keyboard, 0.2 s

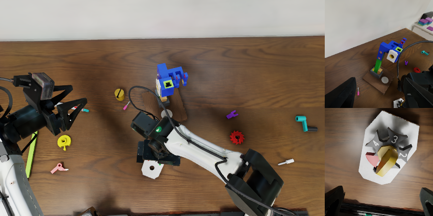R -18 851 155, -15 98 -15, 99 14 -6, 88. L -205 538 249, 67 32 67, 73 -17 -66, 54. Camera 932, 0 93 38, 100 0 0

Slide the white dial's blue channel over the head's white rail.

R> a9 f9 s3 i3 e7 l4 L> a1
